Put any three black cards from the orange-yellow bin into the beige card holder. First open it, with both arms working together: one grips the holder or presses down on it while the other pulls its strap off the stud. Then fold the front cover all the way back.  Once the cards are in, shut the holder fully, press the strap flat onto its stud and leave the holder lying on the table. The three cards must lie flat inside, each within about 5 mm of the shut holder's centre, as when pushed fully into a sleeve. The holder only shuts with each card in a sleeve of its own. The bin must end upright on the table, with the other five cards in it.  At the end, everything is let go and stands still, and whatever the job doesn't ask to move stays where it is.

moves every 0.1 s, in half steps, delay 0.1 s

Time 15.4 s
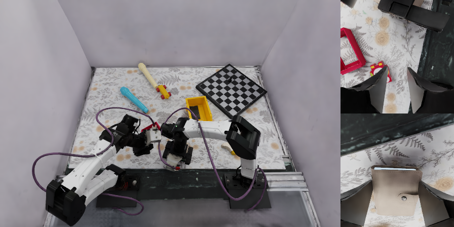C559 R511738325492593465403500524075 L476719329565576510517499401035

R509510477491444496490
R512514482493460496490
R511516486493474496490
R513516489495486497490
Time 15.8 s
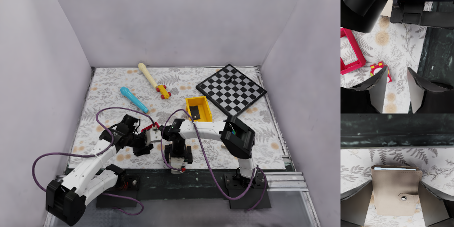C559 R510740324499593463400500501075 L476719329565576510517499401035

R513520489495492495490
R515518489495494495490
R515516489493496494490
R515514487494496492518
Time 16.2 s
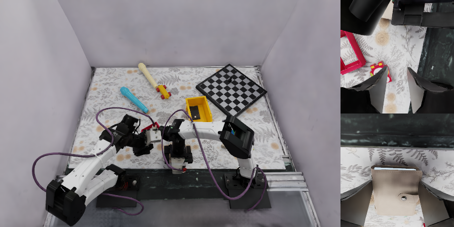C559 R510741324500593463400499498075 L476719329565576510517499401035

R517514488494498492518
R517512488494498492515
R515512487494498492500
R515510487494498492500
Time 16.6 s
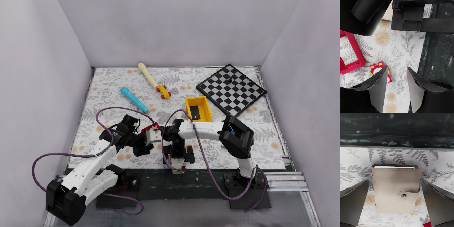C559 R510741324500593463400499497092 L476719329565576510517499401035

R515508489495498495500
R513504489495500495500
R508500492
R506498493
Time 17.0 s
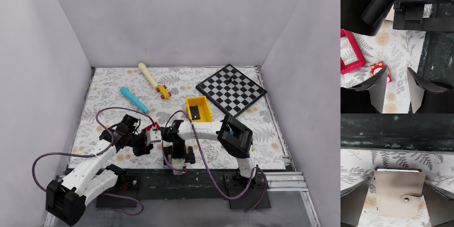C559 R511743323502593462400501496092 L476719329565576510517499401035

R506498493
R506498493
R506498493
R503500497
hold
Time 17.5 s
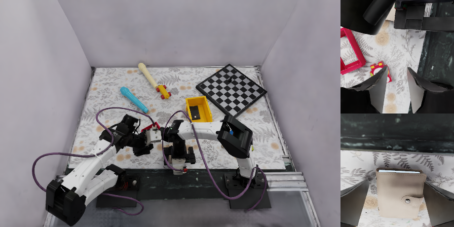C559 R511743323503592461400502496092 L476719329565576510517499401035

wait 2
R498484500
R494468501
R491442502
R484418507
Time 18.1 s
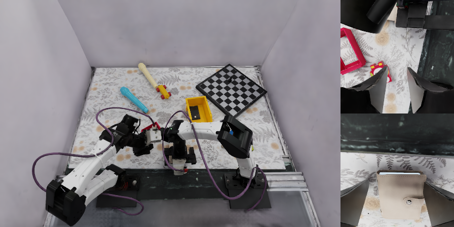C559 R513742322506591459400504496092 L476719329565576510517499401035

R479428512505500507500
R481444510506500510500
R486462509506500510500
R481468510506500512500
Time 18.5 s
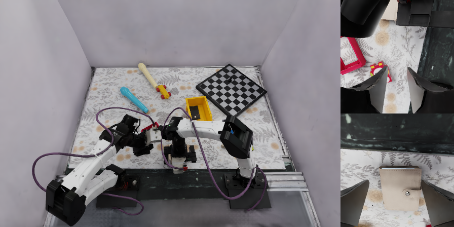C559 R513736321508590458400507496092 L476719329565576510517499401035

R476470513507500514500
R476470515507500514500
R476472515507500514500
R481480512506500512500
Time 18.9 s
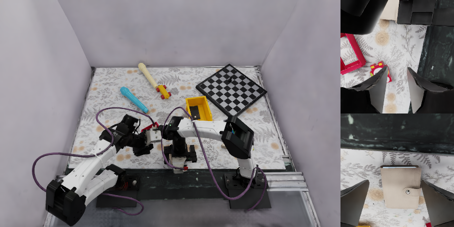C559 R512734321507591459400505496092 L476719329565576510517499401035

R490492508503500505500
R494502507
R497506505
R499506504
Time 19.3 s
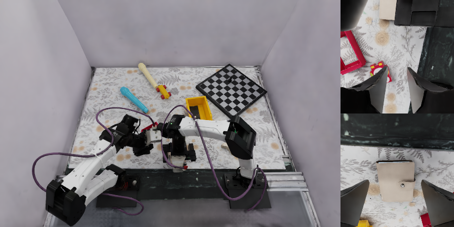C559 R511731322503592460400502496092 L476719329565576510517499401035

R499508504
R499508504
R499508504
R499506504
R500508502
R500506502
R500506500
R502504500
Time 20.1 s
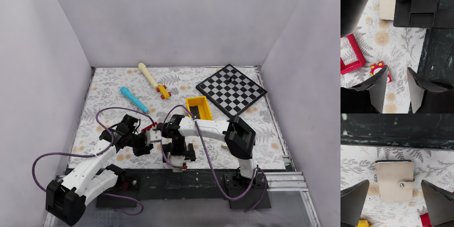C559 R510732322503592460400502496092 L476719329565575510517499401035

hold
hold
hold
R505498503505504513475
R511496505510508529475
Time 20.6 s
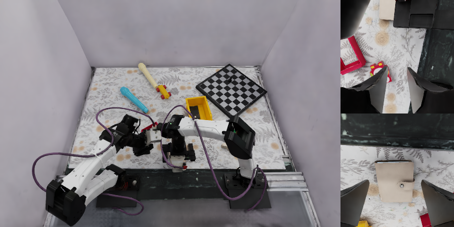C559 R510732322503592461400502496088 L476719329565575510517499401035

R517492506515512540460
R512478509519514552473
R494472515522516558460
R490480516520516558470
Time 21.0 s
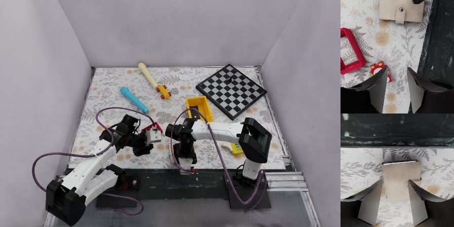C559 R515733322488594467401487499040 L476719329565575510517499401035

R488486518518516557464
R485488519515516559480
R480488526515514561492
R477486530517514561500
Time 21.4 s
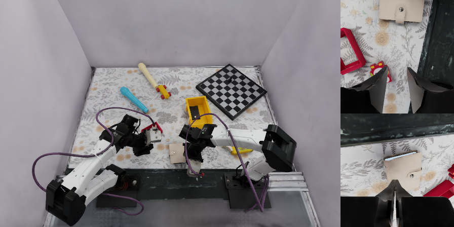C559 R519733324466591478406465503000 L476719329565575510517499401035

R474486535516514563500
R474486535516512563500
R471484536518512566500
R467480538520510566500
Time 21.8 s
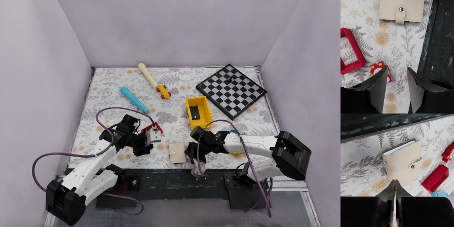C559 R520736328445582488417445506000 L476719329565575510517499401035

R466482533522510567500 L527508500499502514500
R464480533521510568500 L551518501498506528500
R464472524518506555500 L574524507497508540500
R465464519513502542500 L578518526502500544500
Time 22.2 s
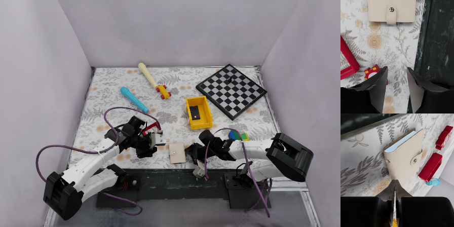C559 R520741332427569498431428506000 L481722325559581501508496400035

R468462513509500531500 L583512542508494537500
R478480505505500524500 L580512543512492529500
R488496497501500515500 L563502537512490519500
R495502495499500512500 L556506533512490509500
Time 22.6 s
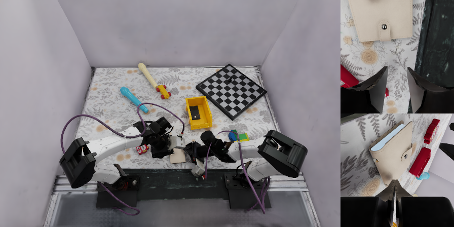C559 R517739334420561502440420503000 L492728326539592495504493400035

R493496496499500512500 L549506530512490503500
R494496499499500512500 L550508526511492498500
R495498495500498510500 L550504526511492496500
R497500493498498508500 L548498525510494494500
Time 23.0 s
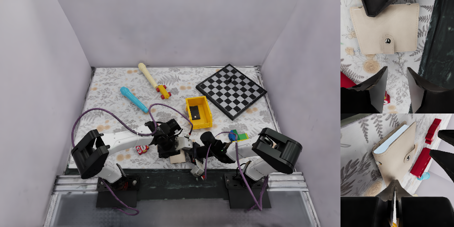C559 R516740335419559502441419502000 L498732327534594497506494400035

R500500492498498508500 L544494524510494492500
R502502490497498505500 L540492523510494494500
R504502491497498505500 L532492522510496494500
R505508489 L526488520509496496500
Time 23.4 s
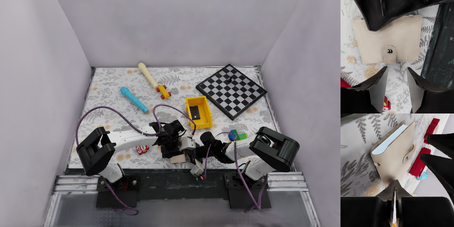C559 R516740335418558503442418501000 L501734328535594498507495400035

R505514489 L522486519509496496500
R505520489 L520484519507496495500
R507522487 L518484519507496495500
R511520486494500499500 L519484517507496495500
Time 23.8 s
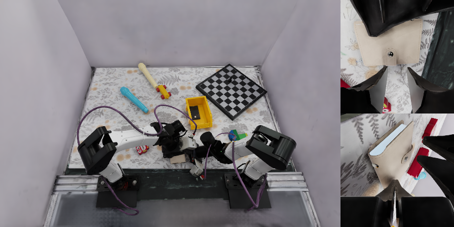C559 R514740336417555503445417500000 L502734328535594499507496400035

R516520485493502496500 L515486516507496495500
R518520486491502496500 L508492510
R518520486491502496500 L503498505
R518520486491502496500
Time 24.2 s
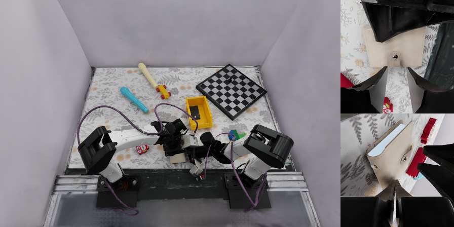C559 R514740336416554503446416499000 L504733330537593502508499400035

R516520485491502496500
R513520487491502494500
R513520489491502494500
R512520491492500492500
